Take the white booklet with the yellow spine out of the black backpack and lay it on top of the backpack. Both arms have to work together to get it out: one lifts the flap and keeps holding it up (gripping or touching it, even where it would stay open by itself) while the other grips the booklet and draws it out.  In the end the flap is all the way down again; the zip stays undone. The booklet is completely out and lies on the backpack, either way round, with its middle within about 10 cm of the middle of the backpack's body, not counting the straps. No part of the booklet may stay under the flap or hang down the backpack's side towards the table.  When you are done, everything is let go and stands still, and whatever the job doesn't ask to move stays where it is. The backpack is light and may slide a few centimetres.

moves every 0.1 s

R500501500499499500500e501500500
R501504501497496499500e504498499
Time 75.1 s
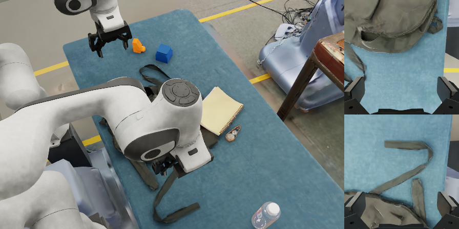C557 R508686330501600499412501452085e404600274 L451687440499600498412499453085e347600385

R503509503494490497500e510497498
R505516506490483495500e517494497
R506523511486475494500e524491497
R506531517483468493500e532489498
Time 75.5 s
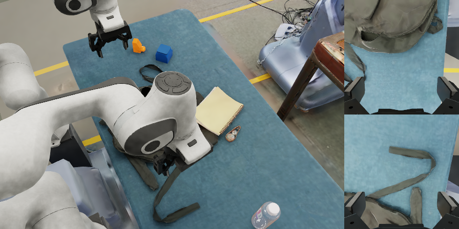C557 R509687332508599491421501439085e407599273 L451687440499600498412499453085e347600385

R506536524481462492500e538487501
R505539532480456491500e542486505
R501541540479451490500e544486509
R495542548479446490500e544487513
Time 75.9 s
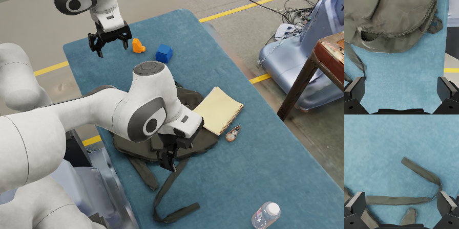C557 R511696341527594478453493412085e417596273 L451687440499600498412499453085e347600385

R486543556479442490500e544488518
R476544562479438491500e542490522
R464546565479435492500e539491527
R452549564479434494500e535493531
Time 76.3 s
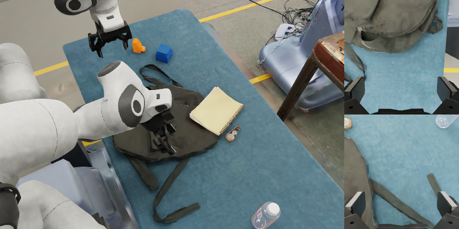C557 R503707361551585485511476403085e427593278 L451687440499600498412499453085e347600385

R440551560480433495500e531494534
R430553553480434496500e526496536
R422553544480436497500e521498537
R418552532481439498500e516499537
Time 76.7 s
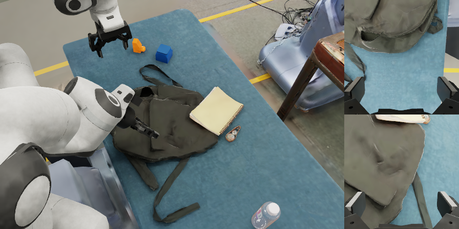C557 R482720378560580508565458436085e434592288 L451687440499600498412499453085e347600385

R419550521482443499500e511500536
R424547509483448499500e507501533
R433542500484454500500e504502530
R444536494486462500500e502502525
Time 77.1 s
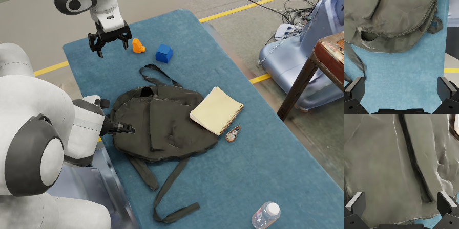C557 R460731383553581525585451478085e436592295 L451687440499600498412499453085e347600385

R457528491488470500500e501502520
R472520491491479500500e501502515
R486513493494487500500e502501510
R495509494496493500500
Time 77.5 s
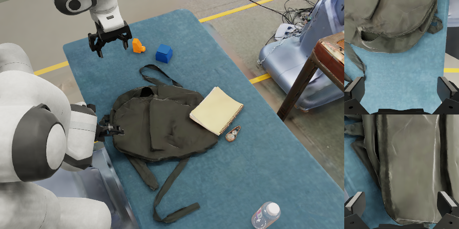C557 R449737382547583531587450503085e436593300 L451687440499600498412499453085e347600385

R500507495497496500500
R500506495497497500500
R500506495497497500500
R500506495497497500500
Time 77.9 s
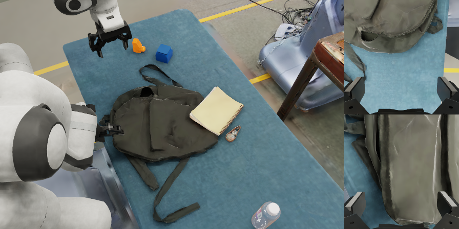C557 R449737381546583531586450506085e436593300 L451687440499600498412499453085e347600385

R500506495
R500505496
R500503498
hold
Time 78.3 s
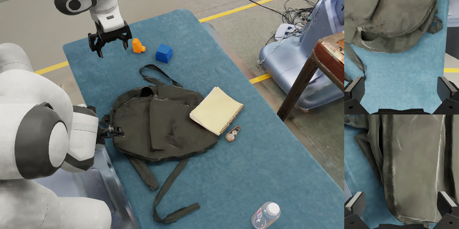C557 R449739380546584530586450508085e436593301 L451687440499600498412499453085e347600385

hold
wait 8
R503504503
R506508505
R512517508501501500491
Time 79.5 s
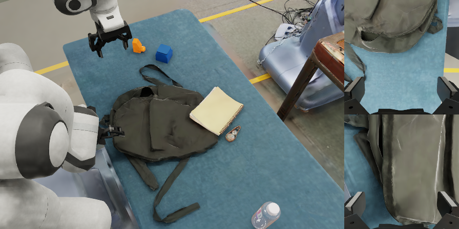C557 R450739380546583531586449510085e437593302 L451687440499600498412499453085e347600385

R516525511501503501491
R518527512501504502486
R518526512500504502494
R514510510500504502481
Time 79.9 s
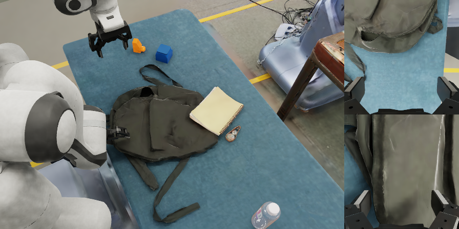C557 R455744382546583531586449509071e438594309 L451687440499600498412499453085e347600385

R509494508500503502486
R506477506501502502472
R507464504501502501484
R511454502501502502475
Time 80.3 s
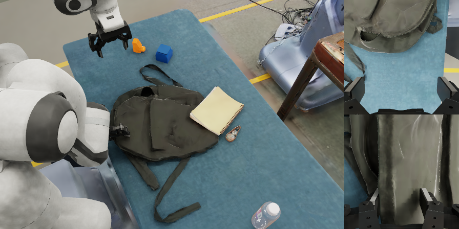C557 R456741385545584530586450509044e438594308 L451687440499600498412499453085e347600385

R514449499502502503488
R514454492501502504474
R513462487501502504483
R510471485501502505468
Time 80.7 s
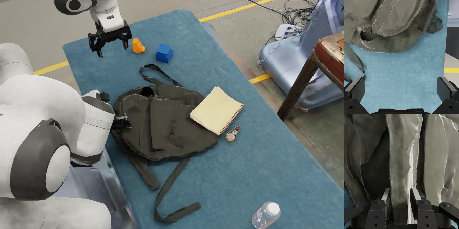C557 R461729388543585530587452509020e439592294 L451687440499600498412499453085e347600385

R508477485501502505476
R511475486500500512484
R519470488499500518485
R526466489499499523486
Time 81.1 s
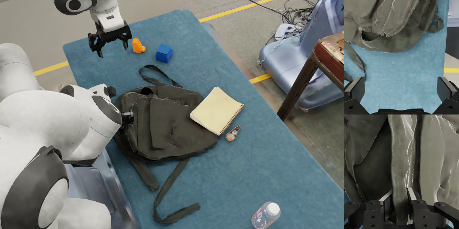C557 R465722387533590529592462510014e441593284 L451687440499600498412499453085e347600385

R529464490500499525486
R526467490501498527490
R520470491500498528490
R517474494500499528490
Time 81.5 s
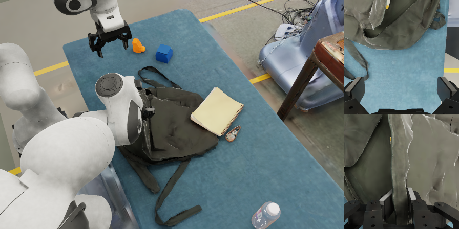C557 R477713386510595529598486513014e452596271 L451687440499600498412499453085e347600385

R515475498499499529490
R514479501499500529490e549524474
R514482502499500530490
R512486503499500530490
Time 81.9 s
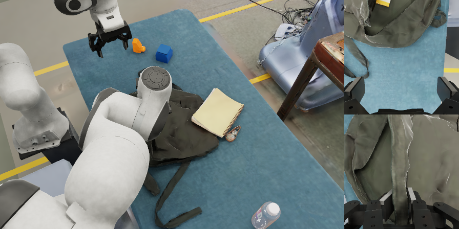C557 R485709385486595527599511513014e465602265 L451687440499600498412499453085e347600385

R511488503499499530490
R504489503500499523490
R502489503500499521490
R500489504500499521490
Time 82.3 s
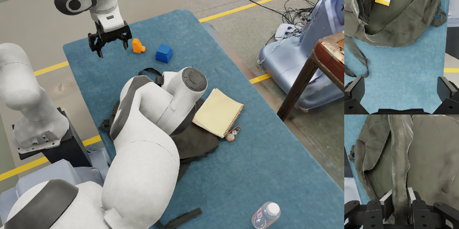C557 R491709386467591526594531512014e474606266 L451687440499600498412499453085e347600385

R500488504500499521490
R498489504501499517490
R498489503501500515490
R496489503501500515490
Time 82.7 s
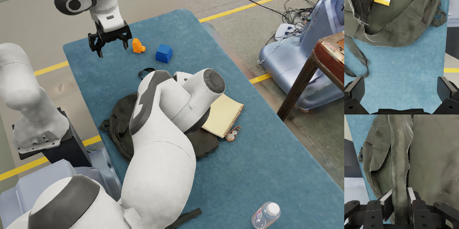C557 R494709386457587524590542511014e479608268 L451687440499600498412499453085e347600385

R497488503501500516490
R498488504501499517490
R499488504502499517490
R496488504502499514490
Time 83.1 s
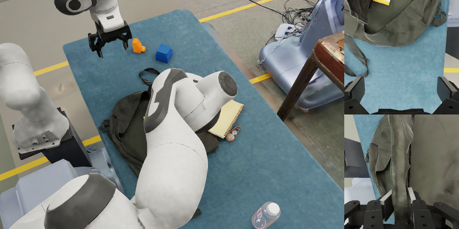C557 R496708386449583524586550510014e483611269 L451687440499600498412499453085e347600385

R493488504502499511490
R490488504503499509490
R489488504503499508490
R490489504503499507490
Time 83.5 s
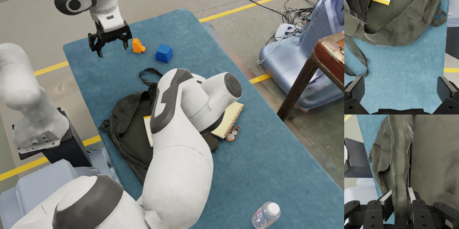C557 R496708386446581523584553510014e485612269 L451687440499600498412499453085e347600385

R490489504502499507490
R492490504502499506490
R494492504502500504490
R497495504502500502490
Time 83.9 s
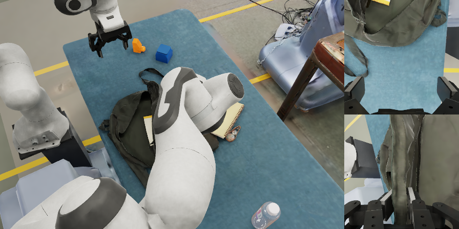C557 R494706386442578524581557511014e486613268 L451687440499600498412499453085e347600385

R498497504
R499498503
R499499502
hold
